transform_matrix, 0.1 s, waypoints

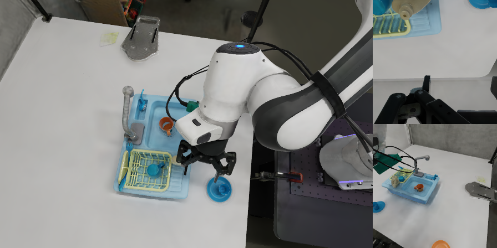R 480 134 279, 5 57 -82, -100 9 0, 80. Camera 513 174 829, 5 -31 -95, -99 -15 0
matrix: -0.068 -0.996 0.054 0.480 -0.814 0.087 0.575 0.134 -0.577 -0.005 -0.817 0.279; gripper: 0.080

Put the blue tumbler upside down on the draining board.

matrix: -0.047 -0.999 0.025 0.433 -0.834 0.053 0.549 0.125 -0.549 0.005 -0.836 0.269
